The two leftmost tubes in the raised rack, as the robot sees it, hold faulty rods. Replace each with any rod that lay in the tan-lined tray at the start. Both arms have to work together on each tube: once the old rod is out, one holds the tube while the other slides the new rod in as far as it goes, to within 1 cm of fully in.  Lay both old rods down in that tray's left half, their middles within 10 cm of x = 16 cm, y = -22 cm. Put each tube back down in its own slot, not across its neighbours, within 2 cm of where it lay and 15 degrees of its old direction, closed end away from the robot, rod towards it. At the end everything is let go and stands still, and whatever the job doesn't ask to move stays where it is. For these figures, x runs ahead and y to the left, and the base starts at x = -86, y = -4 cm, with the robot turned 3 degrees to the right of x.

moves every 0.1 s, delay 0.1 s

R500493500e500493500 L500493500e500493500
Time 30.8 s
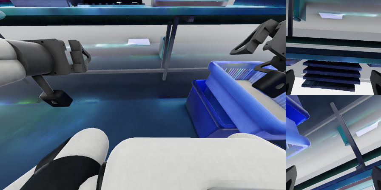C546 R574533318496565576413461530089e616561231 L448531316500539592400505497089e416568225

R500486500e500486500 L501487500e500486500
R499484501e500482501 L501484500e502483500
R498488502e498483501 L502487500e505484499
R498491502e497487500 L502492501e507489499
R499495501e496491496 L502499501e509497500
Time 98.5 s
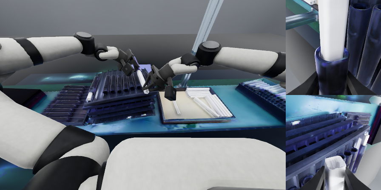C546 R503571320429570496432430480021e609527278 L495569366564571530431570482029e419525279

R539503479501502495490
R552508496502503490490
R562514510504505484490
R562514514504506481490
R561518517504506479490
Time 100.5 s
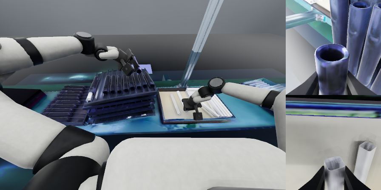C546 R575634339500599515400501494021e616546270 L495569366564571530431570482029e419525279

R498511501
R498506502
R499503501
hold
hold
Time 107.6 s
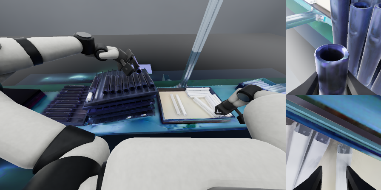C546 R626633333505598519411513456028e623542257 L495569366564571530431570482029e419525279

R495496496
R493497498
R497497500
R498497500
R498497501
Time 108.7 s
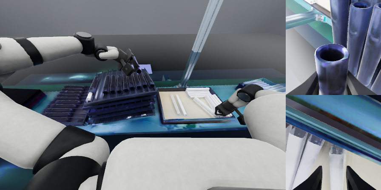C546 R624633330506598518411513457028e623539257 L495569366564571530431570482029e419525279

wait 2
R500500500
R500501500
R500503501
R500505501
R499507500
R500508500
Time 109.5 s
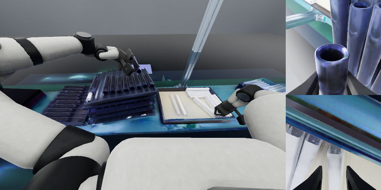C546 R624633331506598518411513456028e623540257 L495569366564571530431570482029e419525279

R501509500
R500510499
R500508499
R501506499
R501504499
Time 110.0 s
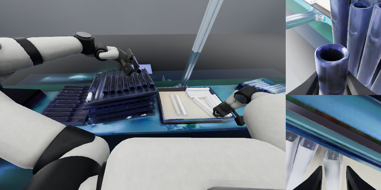C546 R623636331506598518411513456028e623543257 L495569366564571530431570482029e419525279

R501503499
R502503499
R502502499
R500502499
hold
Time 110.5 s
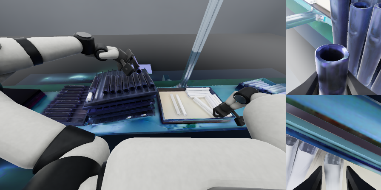C546 R624637331506598518411513457028e622544257 L495569366564571530431570482029e419525279

hold
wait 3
R501500500
R502500501
R501499501501500500480
R499499501501500500480
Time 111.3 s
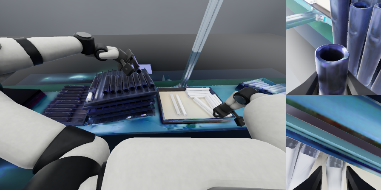C546 R625638331507598517411514457023e622544257 L495569366564571530431570482029e419525279

R499499500500500500491
R499499500500500500491
R499499501501499500491
R499495501
R500491499
R499480501
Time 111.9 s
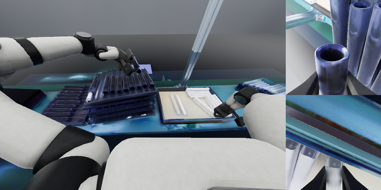C546 R624637330506598517411513457018e622543257 L495569366564571530431570482029e419525279

R499471502
R492464501501501501490
R484463501503503503490
R468466497504504506490
R459467496505505508490
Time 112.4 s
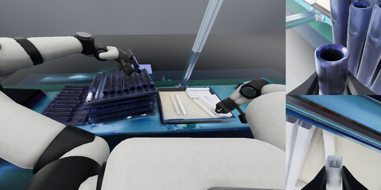C546 R618624329502598518409509460018e622530255 L495569366564571530431570482029e419525279

R452465497507506509490
R452465497507507509490
R451465496507506509490
R450466496507506509490e489467487
R449466495507507509490e489470486
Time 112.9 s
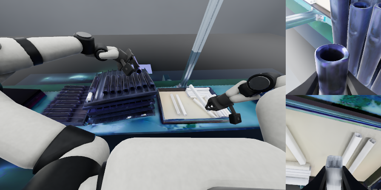C546 R591609325486595528404494471018e618514249 L495569366564571530431570482029e419525279

R452469493506507509490
R450470492505507510490
R449466496507507510490
R447467497507505511490
R442464501509503511490
